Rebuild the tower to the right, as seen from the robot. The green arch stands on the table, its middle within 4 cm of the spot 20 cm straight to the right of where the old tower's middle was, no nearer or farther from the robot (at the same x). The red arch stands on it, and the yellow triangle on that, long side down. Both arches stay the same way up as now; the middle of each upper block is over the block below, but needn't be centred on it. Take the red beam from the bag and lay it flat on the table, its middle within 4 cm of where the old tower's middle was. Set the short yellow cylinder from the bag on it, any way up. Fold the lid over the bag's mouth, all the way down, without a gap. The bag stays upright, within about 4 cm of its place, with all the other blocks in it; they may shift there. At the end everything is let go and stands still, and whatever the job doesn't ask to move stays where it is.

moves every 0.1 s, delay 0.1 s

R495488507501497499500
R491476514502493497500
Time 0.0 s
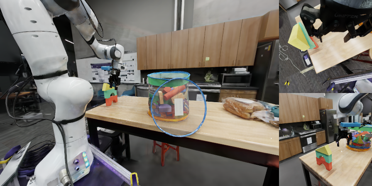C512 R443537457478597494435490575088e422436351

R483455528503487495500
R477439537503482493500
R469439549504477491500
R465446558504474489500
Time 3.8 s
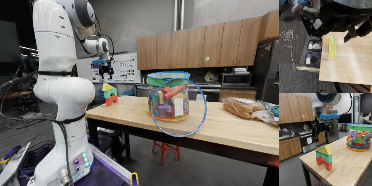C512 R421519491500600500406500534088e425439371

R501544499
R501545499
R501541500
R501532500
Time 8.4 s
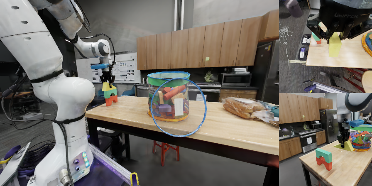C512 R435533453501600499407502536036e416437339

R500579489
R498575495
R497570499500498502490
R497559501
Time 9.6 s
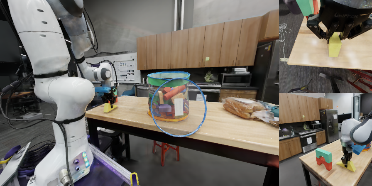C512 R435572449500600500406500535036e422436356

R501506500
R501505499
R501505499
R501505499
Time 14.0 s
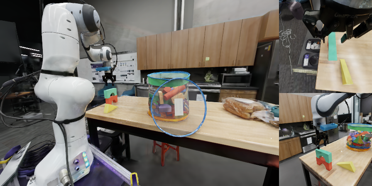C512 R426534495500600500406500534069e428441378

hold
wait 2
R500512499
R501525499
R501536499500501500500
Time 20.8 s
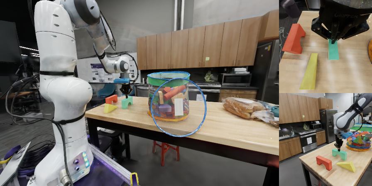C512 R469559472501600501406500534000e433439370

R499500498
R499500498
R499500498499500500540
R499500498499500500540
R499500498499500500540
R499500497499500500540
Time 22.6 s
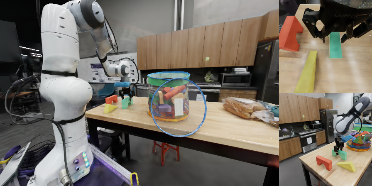C512 R468567471499600498406500534070e436441375

R504500504
R503500503
R503501501
R502501499
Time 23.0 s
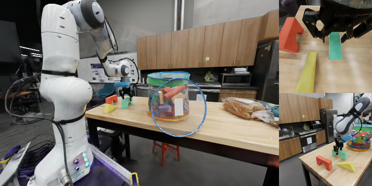C512 R469567472500600500406500534070e436441375

R501502499
R500502498
R500501498
R500501499
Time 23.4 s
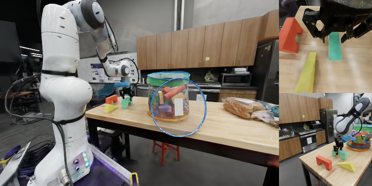C512 R469567472500600500406500534070e436441375

hold
hold
hold
R500499499499499500460
R500499499499500500460
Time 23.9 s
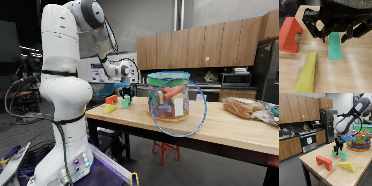C512 R469567472500600500406500534066e436441375

R500499500499500500460
R500499500499500500460
R500499500499500500460
R499499500499500500462
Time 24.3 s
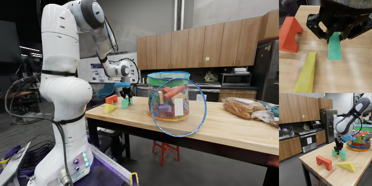C512 R469567472500600500406500534038e436441375

R499499500499500500463
R499499500499500500463
R499499500499500500463
hold
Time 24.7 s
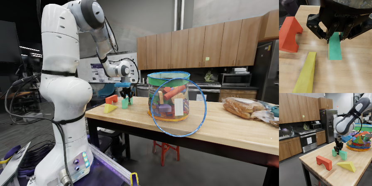C512 R469567472500600500406500533038e436441375

hold
hold
hold
R499489501
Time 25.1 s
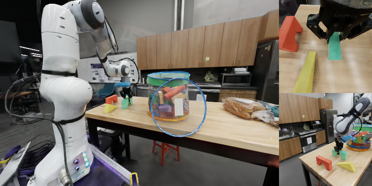C512 R469567472500600499406500533038e436441375

R499478501
R498474495
R495472488
R494487485
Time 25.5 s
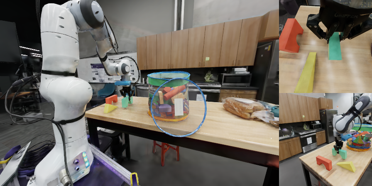C512 R470563472500600498406501533038e436441374

R493502485
R493513486
R494518489
R496517494503500501490
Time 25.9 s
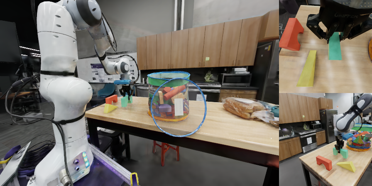C512 R468563468500600496406501533038e435440372

R497516498504500501490
R498512500504500500490
R499508500503500500490
R499505500503500500490
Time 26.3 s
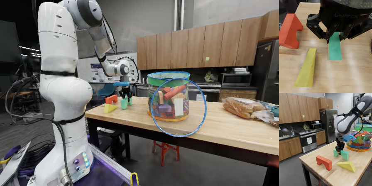C512 R468566468500600497406501533038e435440373

R500503501503500500490
R500503501503500500490
R500503501503500500490
R499503500
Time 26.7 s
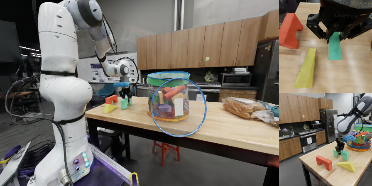C512 R468567468500600497406501533038e435440373

R499502499
R499501498
R499500498
R499500498
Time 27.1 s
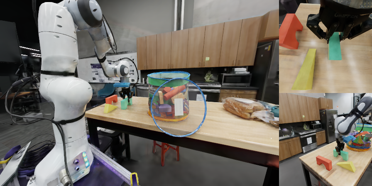C512 R468567468500600499406501533038e435440373

R499500498501500501532
R499500498500500501532
R499500498500500500532
R500498499500500500524
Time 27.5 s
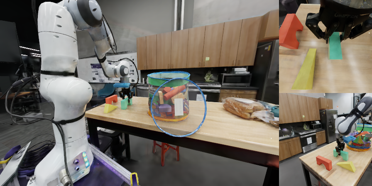C512 R468568467499600499406500533054e435440372

R501482501500500500515
R501468501500500500507
R498452503
R494440505
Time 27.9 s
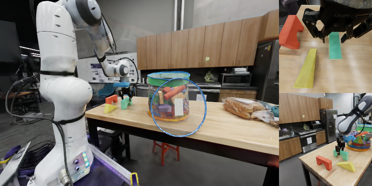C512 R468565468500600500406499533070e434439371

R480446514
R466457523
R448475534
R436489543
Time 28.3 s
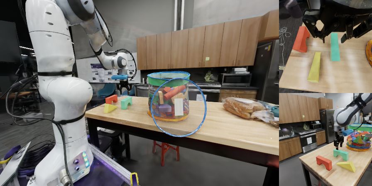C512 R461550472500600502405499532070e430438366

R432497548497502500500
R433501551497502500500
R442504549496502500500
R451504546496502499500
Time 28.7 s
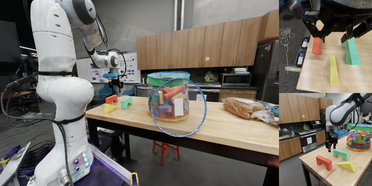C512 R439548484499600503405498531070e428439371

R462507540496502499500
R470509536496502499500
R482512526496503499500
R491514519496503499500
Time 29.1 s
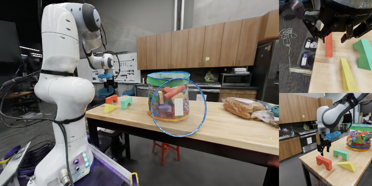C512 R428550492498600502405498531070e429441378

R498511513497503498500
R500506510497502498500
R500502509498502498500
R500500508498502498500
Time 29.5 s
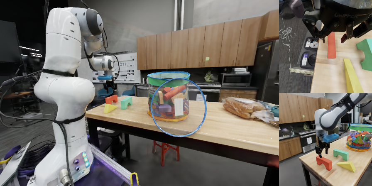C512 R427553494498600501405498532070e430443382

R500500508498502498500
R500500507498502498500
R500501506
R500501504
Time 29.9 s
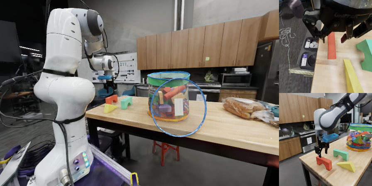C512 R427553495499600500406499533070e430444383

R500501503
hold
hold
hold
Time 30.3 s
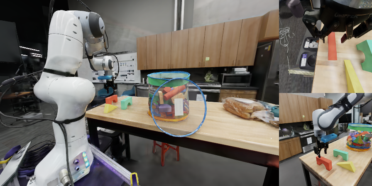C512 R427553497499600499406500533070e431444385

R500499498
R500499498
R500499498
R500499498
R500499498
R500499498
R500499498
R500499498
R500499498
R500499498
R501499498
R501499498
R501499498
R500500498
R500500498
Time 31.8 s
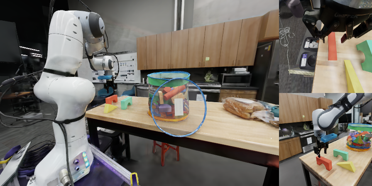C512 R426553497500600499406500533070e431444385

R500501498
R501514498
R501527499
R501536501
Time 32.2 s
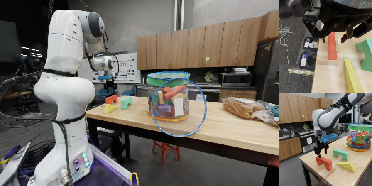C512 R426554495500600498406500533070e431445385

R502542505
R502539508
R502533509
R502522510
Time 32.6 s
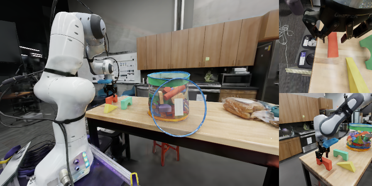C512 R426564493500600497405501533070e432446387

R502513510
R502508510
R502506510
R501506509
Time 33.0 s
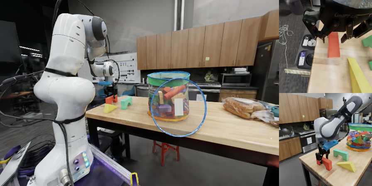C512 R427566494500600498406500533070e432447389

R500505507
R499503505
R499500504
R500498503
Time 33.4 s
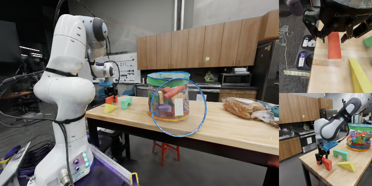C512 R427568495500600499406500533070e433447390

R500498503
R501498501
R500499500
hold
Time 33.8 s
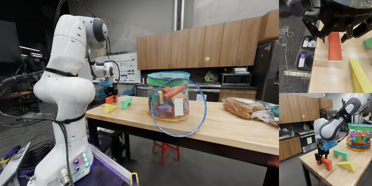C512 R427567497500600500406500533070e433447390

hold
R500500498
R500500498
hold
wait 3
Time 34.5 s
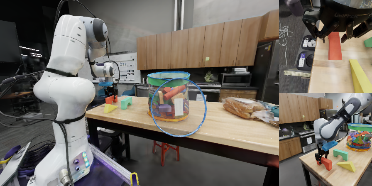C512 R427567496500600499406500533070e433448390

hold
R500500500500500500460
R500500500500500500460
R500500500500500500460
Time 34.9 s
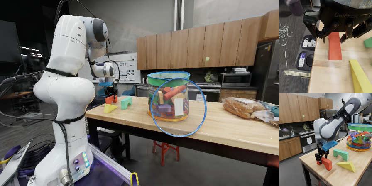C512 R427567496500600499406500533057e433448390

R500500500500500500460
R500500500500500500460
R500500500500500500462
R500500500500500500463
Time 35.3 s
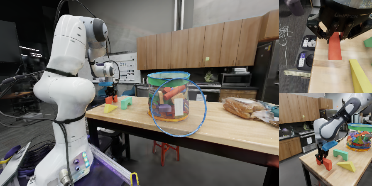C512 R427567496500600499406500533037e433448390

R500500500500500500463
R500500500500500500463
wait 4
R500485500
R500470500
R501447499
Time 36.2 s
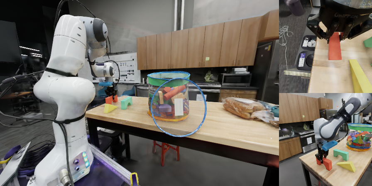C512 R427566497500600499406500533037e432447389

R501428496
R510427488
R519434480
R540456467
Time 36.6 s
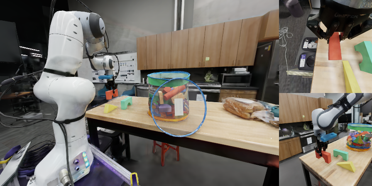C512 R430547496502600499406502535037e431444383

R557476458
R569491450
R572500445
R564502446
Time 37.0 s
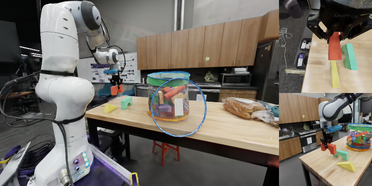C512 R450541487501600497406502535037e431440374

R556501451502498502490
R542504459503498501490
R533507467504498501490
R518511477504498501490
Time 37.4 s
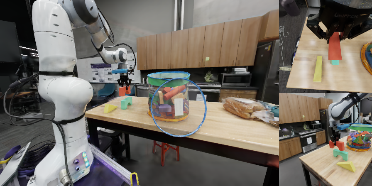C512 R467542475501600496406502535037e432439369

R508514485504498501490
R500511491504498501490
R497507494504498501490
R498503496504499501490
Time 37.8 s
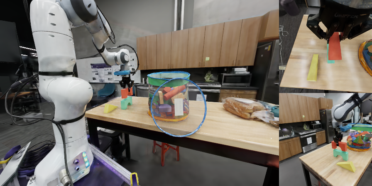C512 R470545472501600496406502534037e432438368

R498501496504499501490
R498500497504499501490
R498500496503499501490
R499499495
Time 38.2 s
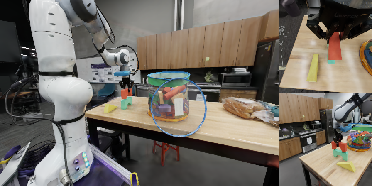C512 R469545472500600498406501534037e431438367

R499499497
hold
hold
hold
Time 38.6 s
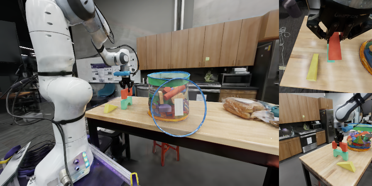C512 R469545471500600499406500533037e431438365

hold
hold
hold
hold
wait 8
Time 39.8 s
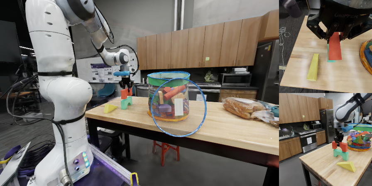C512 R469545471500600499406500533037e430438365

hold
R501499502
R501499502
hold
hold
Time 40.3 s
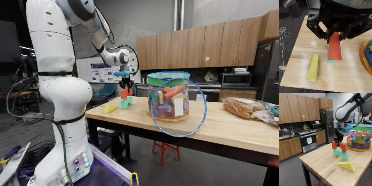C512 R469545471500600499406500533037e431438366

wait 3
R500502500
R501505502
R501505502
R501507502
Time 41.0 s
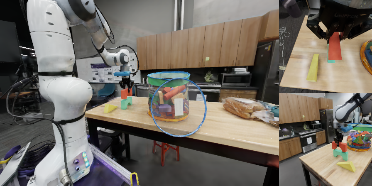C512 R469546471500600499406500533037e431438366

R501509502
R501508501
R501509501
R501510500
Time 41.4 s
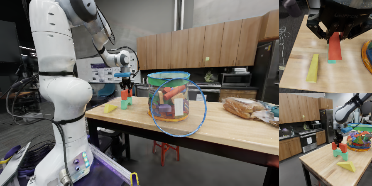C512 R469548472499600499406500533037e432438367

R501509499
R500507498
R500500500500500500490
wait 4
R500500499500500500532
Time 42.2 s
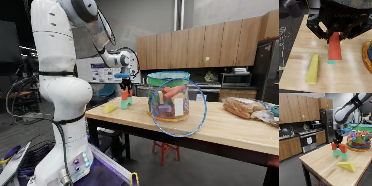C512 R469549472499600499406499533037e432438368

R500500499500500500532
R500500499500500500532
R500500499500500500524
R500487499500500500515
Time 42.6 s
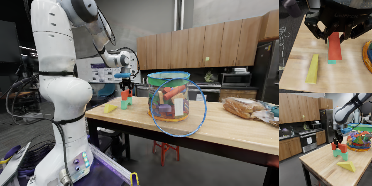C512 R469549472499600499406499533058e432438368

R500474499500500500507
R497458497
R494446493
R482451484
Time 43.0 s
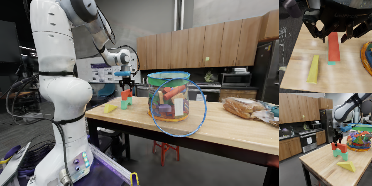C512 R470542474499600499406499533070e431438366

R471460476
R454480464
R442496455
R434508446500501499500
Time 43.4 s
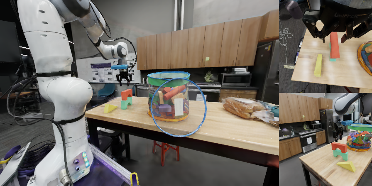C512 R461533469498600500405498532070e425436358

R431513441
R439518444501502497500
R448522449503503497500
R464533461503503497500
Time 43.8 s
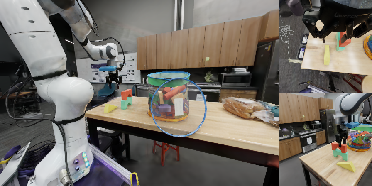C512 R441537456498600497405499533070e418436347

R477542470503502498500
R489544480502502498500
R496542487
R498533492
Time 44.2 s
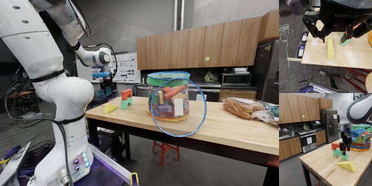C512 R436549450500600499406500534070e415436342

R498525496
R498516498
R498509498
R498505498
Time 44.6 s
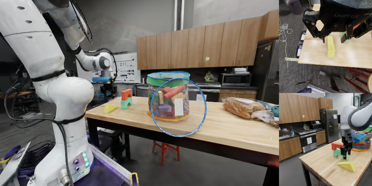C512 R436554449500600499406500534070e416436344

R498503498
R498503498
R498503498
R498503497
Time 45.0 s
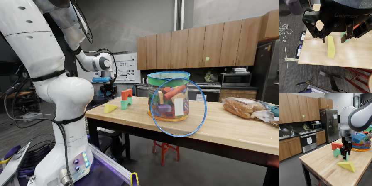C512 R436555450500600499406500534070e416436345

R498502497
R499500498
R499499499
R500498499
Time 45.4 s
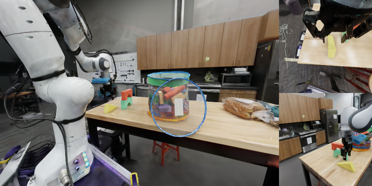C512 R435556449500600499406500535070e416436345

R501498499
R501498499
R501498499
R501498499
R501499498
hold
